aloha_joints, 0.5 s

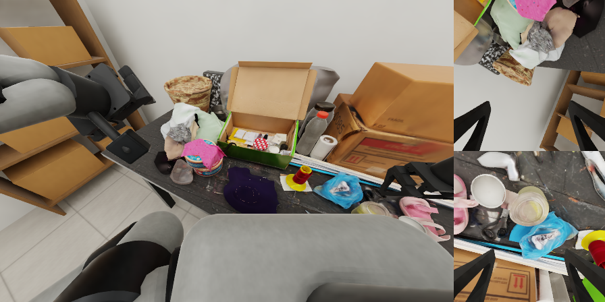R joints -109 109 -98 -117 -72 -76 -17, 215 -385 152, 11 -1 -99, 9 100 0, 81. L joints 47 70 128 -139 27 -37 -86, 325 267 325, 79 0 -61, -35 82 -45, 89. Torso joints 474. Base. Camera 63 60 463, 70 1 -71, 0 -100 -1
[0.826, 1.217, 2.228, -2.431, 0.464, -0.638, -1.502, 0.99, -1.897, 1.901, -1.719, -2.034, -1.259, -1.331, -0.291, 0.90, 0.474, 0.000, 0.000, 0.000]

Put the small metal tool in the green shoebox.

[0.831, 1.210, 2.228, -2.439, 0.455, -0.639, -1.490, 0.99, -2.013, 2.123, -1.890, -2.123, -2.025, -1.311, 0.323, 0.92, 0.475, 0.000, 0.000, 0.000]
